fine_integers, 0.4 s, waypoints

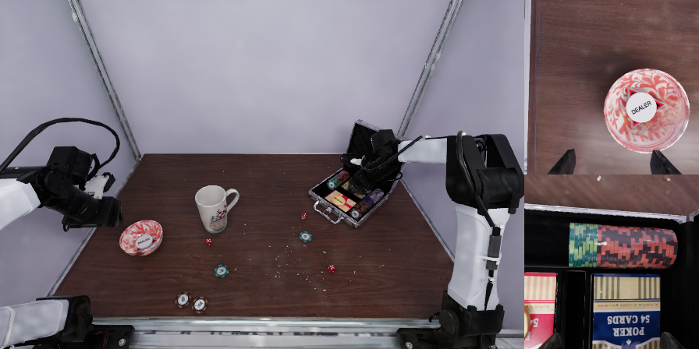R 491 -331 59, 42 23 -88, 68 -72 14, 75. L 238 409 151, 41 1 -91, 4 -100 0, 57. Camera -178 6 652, 77 1 -63, 1 -100 0
49101,-33053,5943,-27682,-11569,-7529,7476,23770,40940,15114,-30680,-584,-6505,5704

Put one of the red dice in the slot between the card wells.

38089,-28913,10377,-27102,-10990,-8186,6035,23769,40940,15113,-30693,-565,-6483,5645
